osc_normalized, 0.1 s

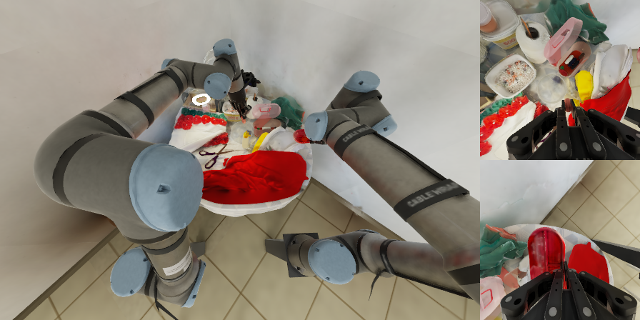R 464 -377 191, 4 -1 -100, -100 -2 -4, 5. L 618 -55 196, -3 -24 -97, -72 -67 19, 16. Camera 78 -5 762, 46 -4 -89, -3 -100 3

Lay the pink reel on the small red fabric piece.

[0.000, 0.000, 0.000, 0.000, 0.000, 0.000, 1.00, -0.037, 0.176, -0.076, -0.071, 0.022, -0.019, 1.00]
